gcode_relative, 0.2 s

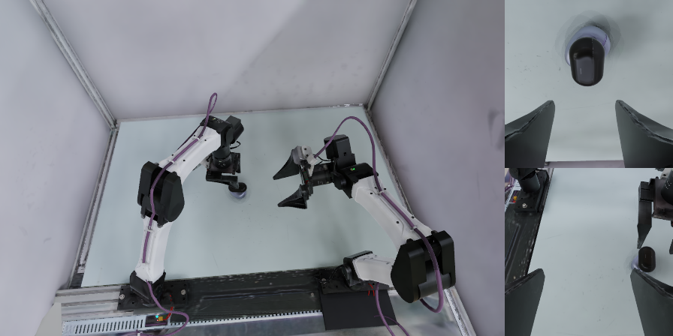R 216 -90 239, -4 98 -18, 100 4 -1, 85. L 347 39 106, -3 1 -100, 99 -15 -3, 59. Camera -186 2 956, 56 -3 -83, -7 -100 -2

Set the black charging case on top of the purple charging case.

M2
